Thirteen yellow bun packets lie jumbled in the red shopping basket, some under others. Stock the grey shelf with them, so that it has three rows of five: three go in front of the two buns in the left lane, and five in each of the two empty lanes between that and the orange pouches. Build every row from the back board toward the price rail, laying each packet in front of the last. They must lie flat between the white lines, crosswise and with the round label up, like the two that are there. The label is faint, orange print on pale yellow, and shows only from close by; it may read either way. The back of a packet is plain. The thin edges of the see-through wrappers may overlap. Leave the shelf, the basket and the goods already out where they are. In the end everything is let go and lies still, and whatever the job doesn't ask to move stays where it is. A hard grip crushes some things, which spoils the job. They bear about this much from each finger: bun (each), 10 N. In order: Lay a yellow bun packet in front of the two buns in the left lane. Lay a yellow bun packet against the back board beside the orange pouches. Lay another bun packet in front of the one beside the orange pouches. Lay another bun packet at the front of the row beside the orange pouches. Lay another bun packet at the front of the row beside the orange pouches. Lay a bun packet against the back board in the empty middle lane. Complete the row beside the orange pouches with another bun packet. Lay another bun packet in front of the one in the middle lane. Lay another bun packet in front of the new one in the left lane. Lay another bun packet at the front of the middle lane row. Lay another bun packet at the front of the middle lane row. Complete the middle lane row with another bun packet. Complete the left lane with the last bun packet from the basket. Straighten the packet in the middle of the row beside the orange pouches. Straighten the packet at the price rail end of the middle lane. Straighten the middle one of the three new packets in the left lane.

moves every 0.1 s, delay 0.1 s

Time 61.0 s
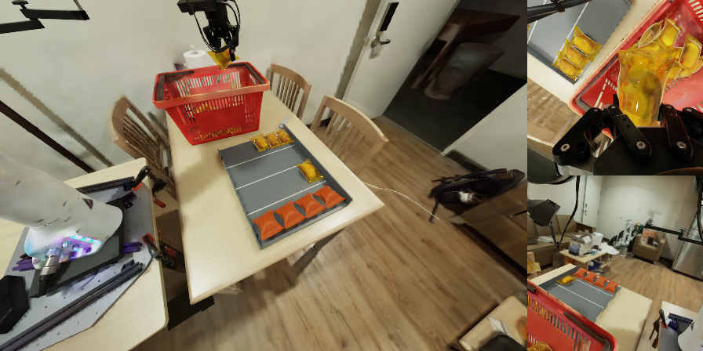C553 R465561439510599502412508547049e391482338

R542494423503542507500
R541502424503542507500
R541507427503541506500
R537518432504541506500
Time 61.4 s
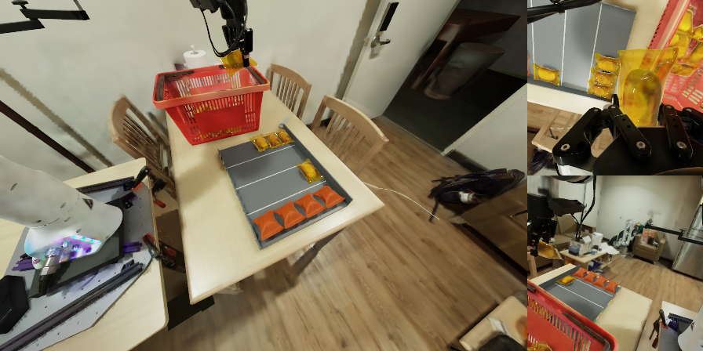C553 R483559417508600500440505580049e393478331

R536526437505541505500
R534539443505542505500
R532549447505542504500
R532558451504542504500
